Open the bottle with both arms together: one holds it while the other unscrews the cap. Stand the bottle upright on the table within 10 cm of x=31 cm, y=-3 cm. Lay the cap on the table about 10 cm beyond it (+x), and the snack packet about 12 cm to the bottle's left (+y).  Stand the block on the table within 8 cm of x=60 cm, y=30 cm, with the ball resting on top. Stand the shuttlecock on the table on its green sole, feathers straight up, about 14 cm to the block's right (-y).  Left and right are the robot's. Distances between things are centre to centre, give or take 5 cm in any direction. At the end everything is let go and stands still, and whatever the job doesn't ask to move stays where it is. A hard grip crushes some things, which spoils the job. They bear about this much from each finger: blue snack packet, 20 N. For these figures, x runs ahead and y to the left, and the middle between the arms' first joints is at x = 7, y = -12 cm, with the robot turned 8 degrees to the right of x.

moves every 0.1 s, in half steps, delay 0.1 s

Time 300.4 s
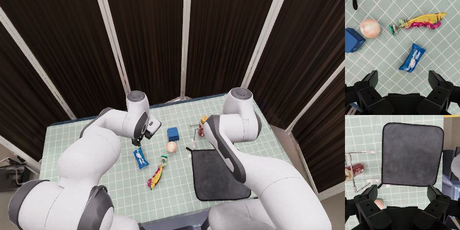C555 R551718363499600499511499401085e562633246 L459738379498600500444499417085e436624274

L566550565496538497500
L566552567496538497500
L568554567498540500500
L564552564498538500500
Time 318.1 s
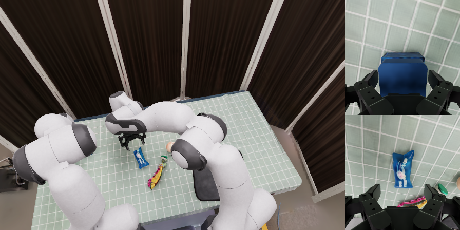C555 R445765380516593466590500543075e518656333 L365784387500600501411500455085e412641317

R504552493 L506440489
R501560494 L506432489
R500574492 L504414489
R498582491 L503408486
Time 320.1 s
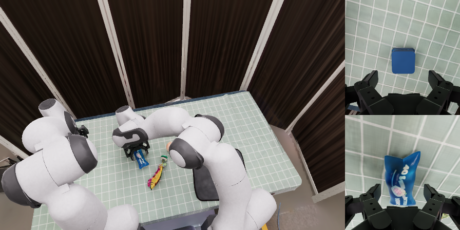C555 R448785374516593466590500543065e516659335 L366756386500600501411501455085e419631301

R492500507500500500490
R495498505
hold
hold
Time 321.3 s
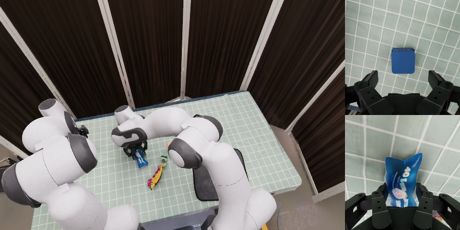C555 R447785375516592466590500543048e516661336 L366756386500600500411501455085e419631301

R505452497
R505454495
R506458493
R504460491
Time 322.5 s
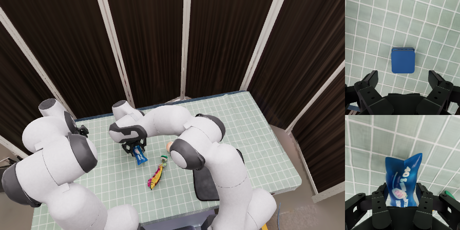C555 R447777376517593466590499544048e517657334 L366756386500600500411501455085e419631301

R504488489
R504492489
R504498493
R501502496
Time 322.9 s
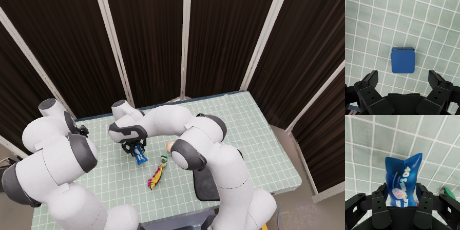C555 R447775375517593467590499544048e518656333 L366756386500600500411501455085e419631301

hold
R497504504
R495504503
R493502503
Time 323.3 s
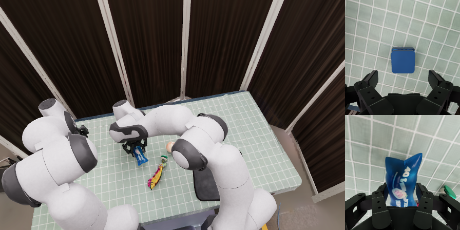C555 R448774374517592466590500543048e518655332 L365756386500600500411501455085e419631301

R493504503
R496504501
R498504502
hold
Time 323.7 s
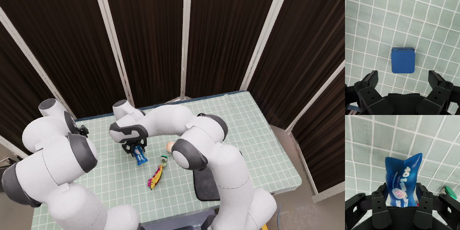C555 R447774375516593466590500543048e518655332 L365756386500600500411501455085e419631301

hold
R487502473
R476502446
R479500445
R475498432
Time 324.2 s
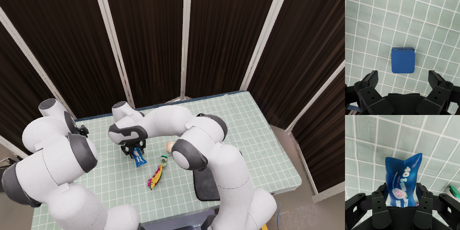C555 R445775371515593465590501543048e518655332 L365756386500600500411501455085e419631301

R475492425
R476488419
R473486413
R474486409
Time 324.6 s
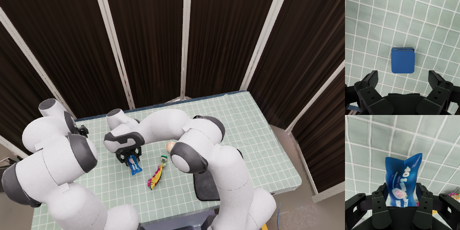C555 R440776360515592464590502543048e516654329 L365756386500600500411501455085e419631301

R476488411
R477494414
R478500418
R481504427
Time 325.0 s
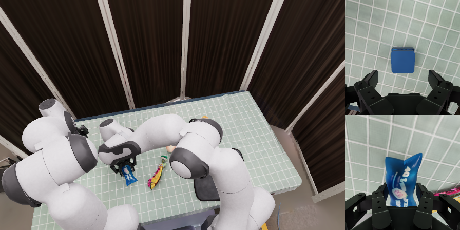C555 R434776346515592465590501543048e515652325 L365756386500600500411501455085e419631301

R489504447
R495514464
R498520479
R499526485
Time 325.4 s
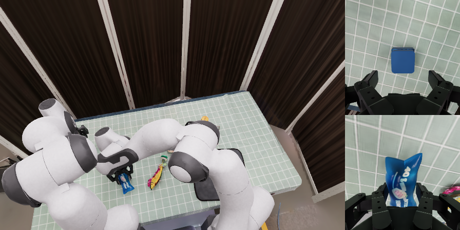C555 R432777338516592465590501543048e513651323 L365756386500600500411501455085e419631301

R499526487
R496524489
R495526493
R495526495
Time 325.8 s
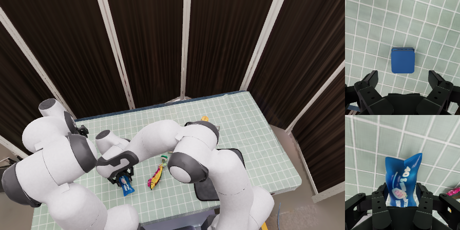C555 R432780336515593465590501543048e513651323 L365756386500600500411501455085e419631301

R494528499
R494526499
R494524501
R496524501
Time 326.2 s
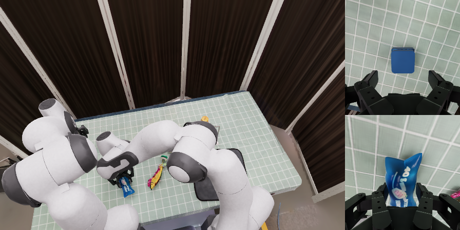C555 R432783335515592465591501542048e512653323 L365756386500600500411501455085e419631301

R495520503
R495516503
R495512505
R495510505
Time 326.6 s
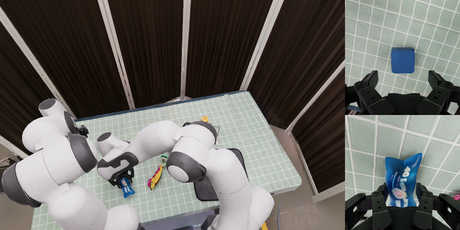C555 R432784334515592465591502542048e512653324 L365756386500600500411501455085e419631301

R495510505
R495510505
R495508505
R494504507
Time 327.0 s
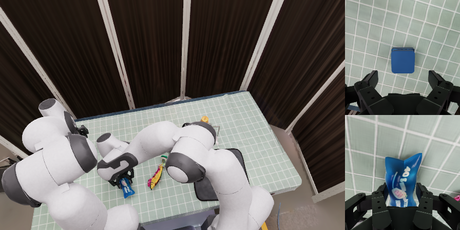C555 R432785334515592465591501542048e511653323 L365756386500600500411501455085e419631301

R496502507
R499500506
R501500504
R504498501
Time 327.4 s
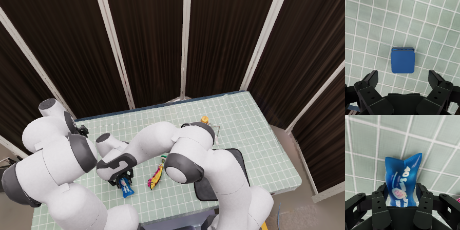C555 R431785335515593466591501542048e510654323 L365756386500600500411501455085e419631301

R504498501
R504498499
R504498499
R502498498
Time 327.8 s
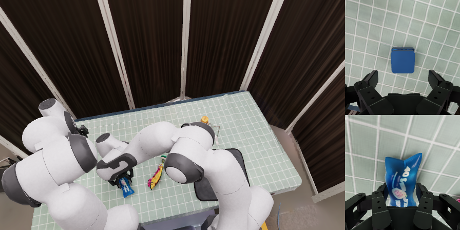C555 R431786335515593466590501543048e510654323 L365756386500600500411501455085e419631301

R502498498
R502498498
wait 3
R500498500500500500527
R500498500500500500527
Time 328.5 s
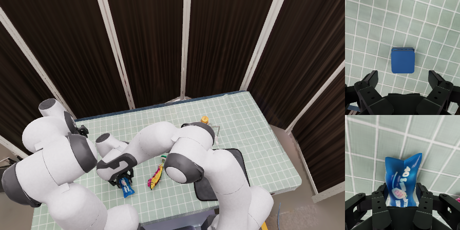C555 R431786335516593466590500543048e510654323 L365756386500600500411501455085e419631301

R500498500500500500526
R500498498500500500513
hold
hold
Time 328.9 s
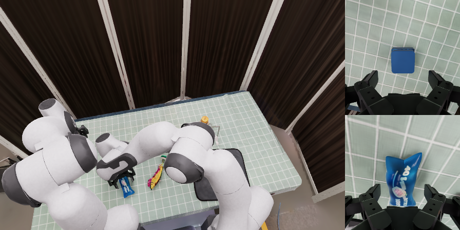C555 R431785335516593466590500543075e510654323 L365756386500600500411501455085e419631301

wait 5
R502466500
R502434500
R509396506506502501500
R518368510510506502500
R541392519522514504500
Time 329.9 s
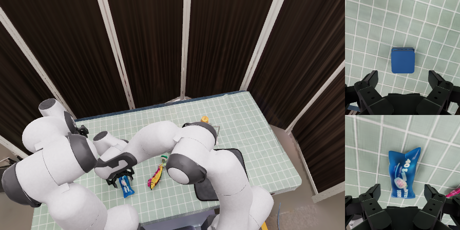C555 R431778336517593467590499543075e512651321 L365756386500600500411501455085e419631301

R565430522532520505500
R585470522540524506493
R593496523543526507493
R597504526543526507493
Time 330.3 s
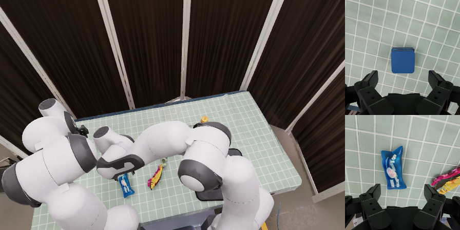C555 R436766340513597480594495534071e520641314 L365756386500600500411501455085e419631301

R594500528543526507500
R590496529545526507500
R586490526545526509500
R583488523545526509500
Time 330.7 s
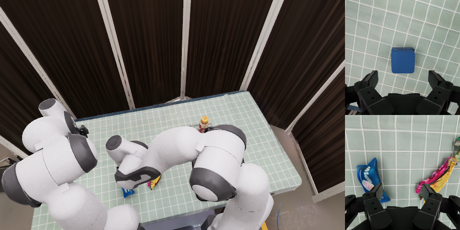C555 R447768344510599499597490521068e527635307 L365756386500600500411501455085e419631301

R583488521543526509500
R583488523543526511500
R581488523541526511500
R579490521541526511500
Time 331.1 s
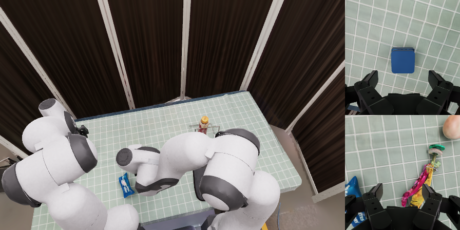C555 R459768351510596525599489503068e533631301 L365756386500600500411501455085e419631301

R574490517536524512500
R554490507525518509500
R546490503521514508500
R540488504519512508500
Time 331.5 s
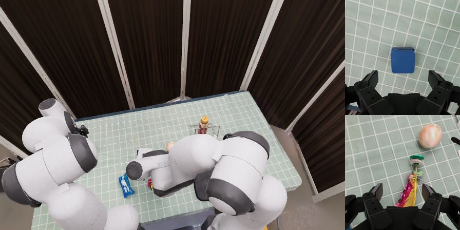C555 R469768355511590542599493489068e537629298 L365756386500600500411501455085e419631301

R540490506517512508500
R538492504515512505500
R535490501512508502500
R531490500512508502500
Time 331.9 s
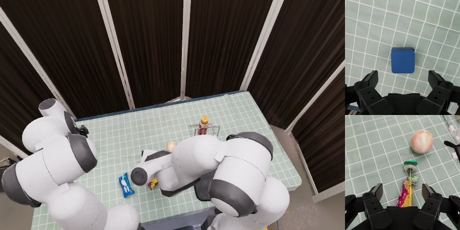C555 R473768357511586550599497483068e538628297 L365756386500600500411501455085e419631301

R529490500510508502500
R529490500510508502500
R531492498510506502500
R527492497508504502500
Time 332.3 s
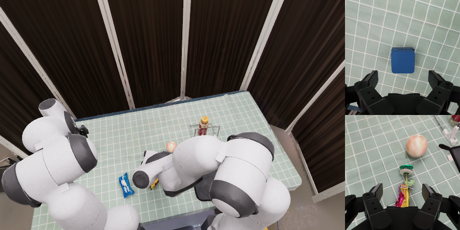C555 R476768358512583554598499480068e539628297 L365756386500600500411501455085e419631301

R522492492506504501500
R516492491
R514492493
R512492492
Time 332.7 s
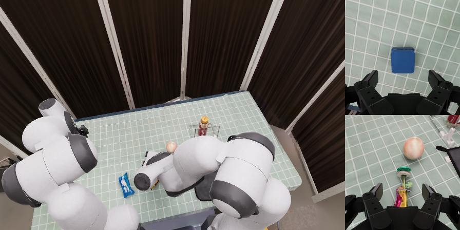C555 R477768359513582556598499478068e539628297 L365756386500600500411501455085e419631301

R512492492
R510494492
R508494493
R505496495
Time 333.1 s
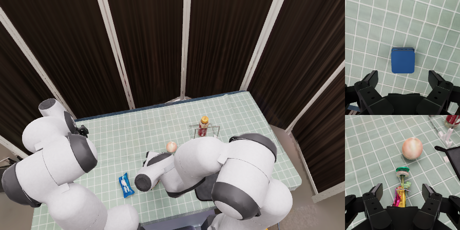C555 R478767358513582556597500478068e540628296 L365756386500600500411501455085e419631301

hold
hold
hold
R498504502
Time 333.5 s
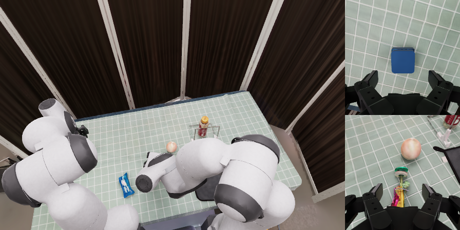C555 R479766358513581557598500478068e541627294 L365756386500600500411501455085e419631301

R498504502
R498504502
R498504502
R498504502
R498504502
R498504502
R501530516
R505554534
R503558535
R501576543
R496588550
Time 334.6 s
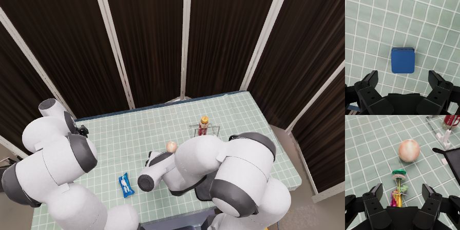C555 R481769360514580558597500477068e539628297 L365756386500600500411501455085e419631301

R494586550
R495582546493498503500
R492574539493498503500
R490556531
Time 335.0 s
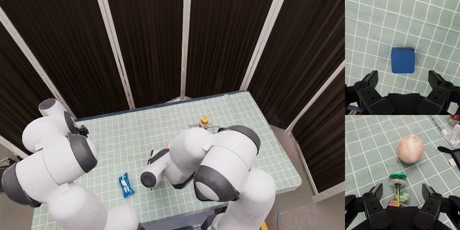C555 R483780367514581558597499477068e532633306 L365756386500600500411501455085e419631301

R489540522
R487526514
R488516508
R489512506
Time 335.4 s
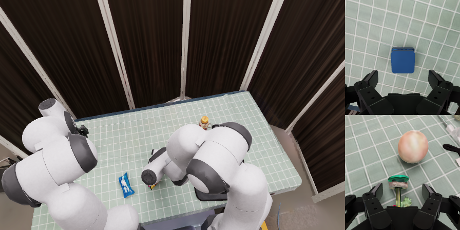C555 R483784370515581557597498477068e528636311 L365756386500600500411501455085e419631301

R491510504
R491510504
R491510504
R493510505497500504460
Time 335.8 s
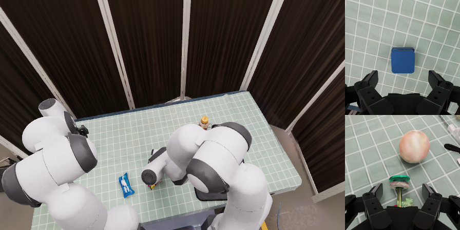C555 R482785370514581557597499477068e528636311 L365756386500600500411501455085e419631301

R495510503498500502460
R496508501500500500460
R496504499500500500460
R496502497500500500466
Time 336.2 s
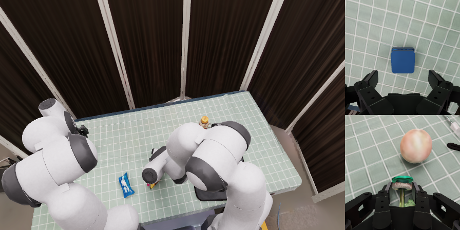C555 R482786371513582556597500477031e527637312 L365756386500600500411501455085e419631301

R496500497500500500472
R496500497500500500472
R496500497500500500472
R496500497
R496500497
R496500497
R496500497
R496480497
R496458497
R496436497
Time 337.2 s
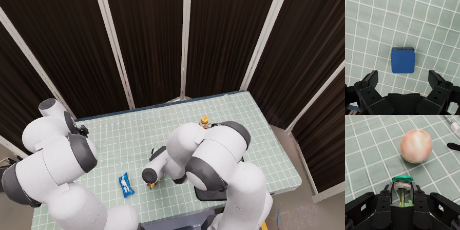C555 R482786371513582556597500477028e528636312 L365756386500600500411501455085e419631301

R501414496
R505420495
R512436490
R520458484
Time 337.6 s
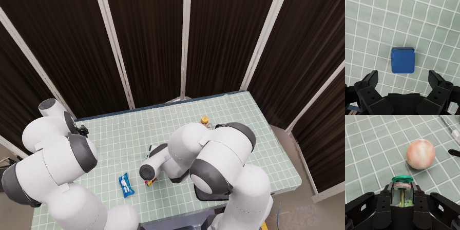C555 R479780372512582556597501477028e530634310 L365756386500600500411501455085e419631301

R524474481
R523480480
R520480482
R517478487
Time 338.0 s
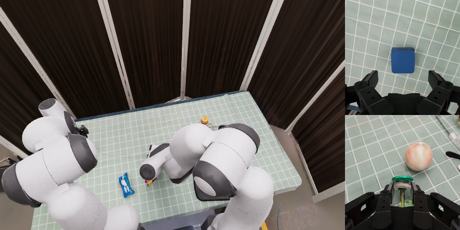C555 R480777372512582556597501477028e532633308 L365756386500600500411501455085e419631301

R512478492
R509484498
R504492501
hold
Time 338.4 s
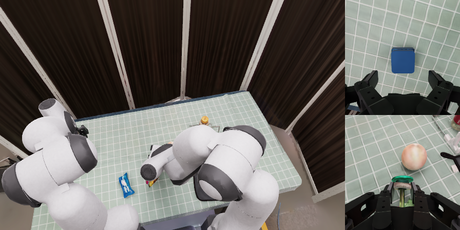C555 R481774370513582556597500478028e535631305 L365756386500600500411501455085e419631301

R498504502
R498506502
R498506502
R498506502
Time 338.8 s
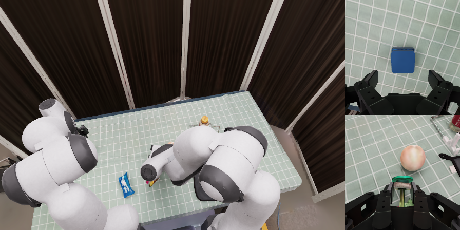C555 R482774370513582556597500477028e535631305 L365756386500600500411501455085e419631301

R498506502
R496506501
R496506501
R496506501
R496506501
R476506507491504506490
R456506513483510515490
R432506521473514523490
R417506528465516530490
R410508532463516531490
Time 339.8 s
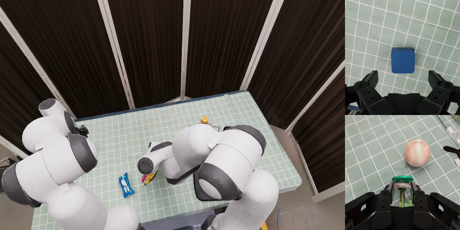C555 R477774370511588547596504471028e534632307 L365756386500600500411501455085e419631301

R407508534462516533490
R405510533464518533490
R404510531464518533490
R404508531464518533490
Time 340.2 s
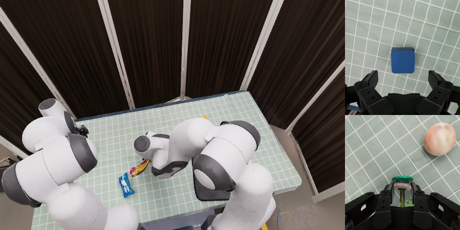C555 R464774374501596527591511459028e533635313 L365756386500600500411501455085e419631301

R403506533466518534490
R402504537466520534490
R404504537466520534490
R404506537464520533490
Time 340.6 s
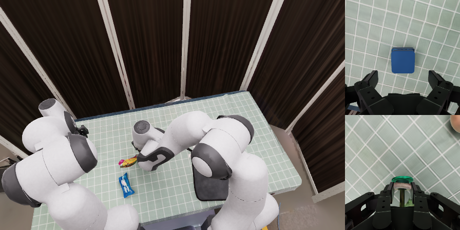C555 R451774376486599508583516447028e532639322 L365756386500600500411501455085e419631301

R406506538463520531490
R406506538463520531490
R404506537462520533490
R404506537462520533490
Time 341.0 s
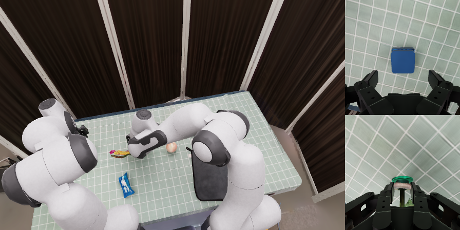C555 R438774380471595492574517435028e534647333 L365756386500600500411501455085e419631301

R405506535461520533490
R405506535461520533490
R403506535461518533490
R403506535462518533490
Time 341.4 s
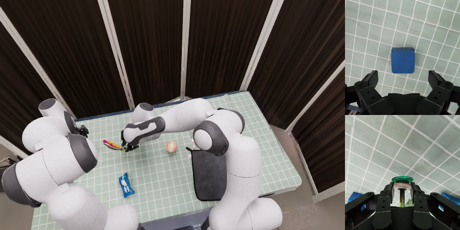C555 R425773384454586477563514424028e536658344 L365756386500600500411501455085e419631301

R403508535462520533490
R403510535462520535490
R408512532462520533490
R432512525472512525490
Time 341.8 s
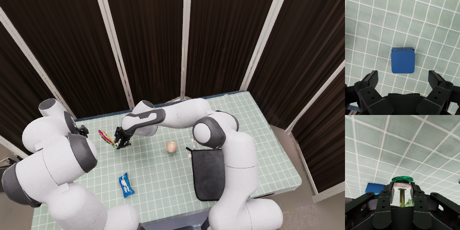C555 R412773388438572468552507415028e536671353 L365756386500600500411501455085e419631301

R447528520480508518490
R460538514487506514490
R467542510490504510490
R470540506492504509490
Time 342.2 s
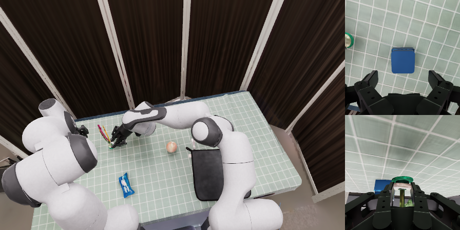C555 R405776391430562464547501412028e536682358 L365756386500600500411501455085e419631301

R473532503494502507490
R476530499
R480528498
R482526496
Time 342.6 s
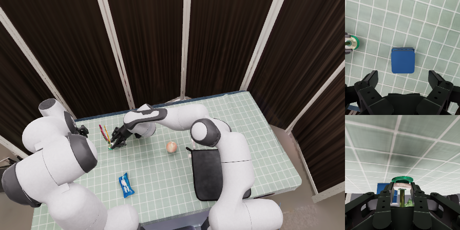C555 R404780392427558463545499410028e535688359 L365756386500600500411501455085e419631301

R484528497
R484528497
R487528495
R489526496
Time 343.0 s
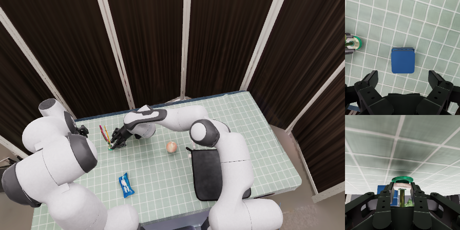C555 R403782392427557463544499410028e535691360 L365756386500600500411501455085e419631301

R489522496
R488518498
R488516498
R488514498
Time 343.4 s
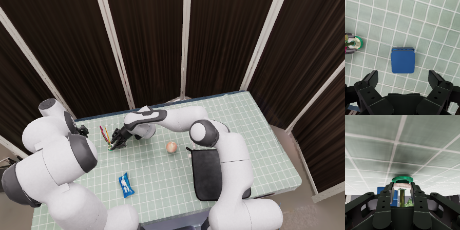C555 R403783392426556463544498410028e535692360 L365756386500600500411501455085e419631301

R489514496
R493514496
R496514499
R500508502
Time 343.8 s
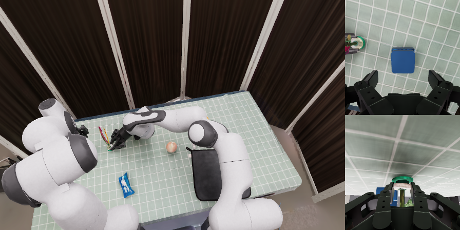C555 R401784391427557463545499411028e533692359 L365756386500600500411501455085e419631301

R502504502
R504500503
hold
hold
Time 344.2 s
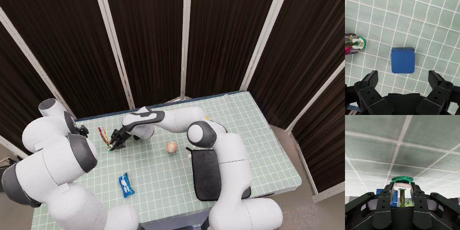C555 R401785391427557463545500411028e532693359 L365756386500600500411501455085e419631301

hold
R502500500500500500540
R502500498500500500540
R502500498500500500540
R502500498500500500530
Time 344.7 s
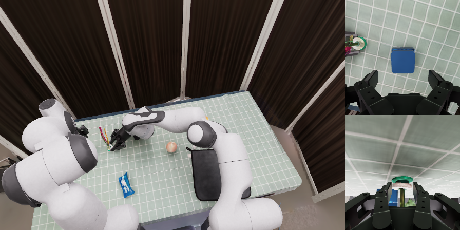C555 R401785391427557463545500411044e532693359 L365756386500600500411501455085e419631301

R502500498500500500517
R502500498500500500505
hold
hold
